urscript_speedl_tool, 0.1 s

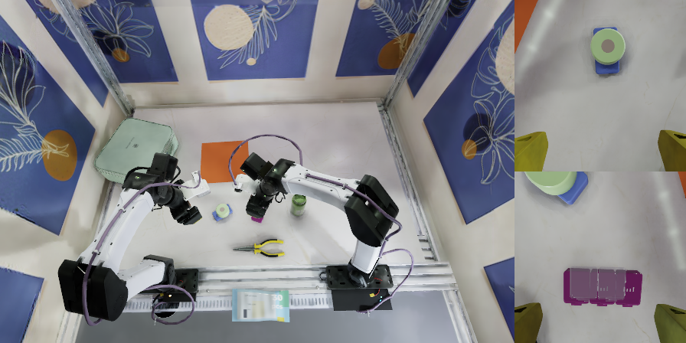R -23 870 398, -29 95 12, 33 -2 94, 73. L -226 820 360, 32 93 17, 50 -1 -87, 71. Camera 959, -2 86 51, 100 3 0

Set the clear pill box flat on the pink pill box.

speedl(in_tool([0.000, 0.000, 0.000, 0.00, 0.00, 0.00]), a=5) # right
rq_move(55) # right
speedl(in_tool([0.000, 0.000, 0.000, 0.00, 0.00, 0.00]), a=5) # left
rq_move(56) # left
